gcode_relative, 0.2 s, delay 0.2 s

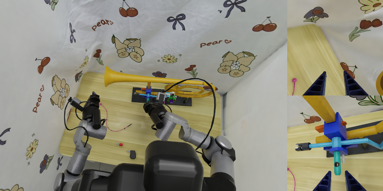R 467 37 204, 70 28 -65, 1 -92 -38, 22. L 479 369 239, 85 29 -45, 53 -50 68, 28. Camera 20 56 1292, 41 2 -91, 7 -100 1

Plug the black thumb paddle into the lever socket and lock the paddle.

T2 G91 G1 X-14.1 Y-19.3 Z-14.6 A-7.7 B3.8 C-0.5 S28.6
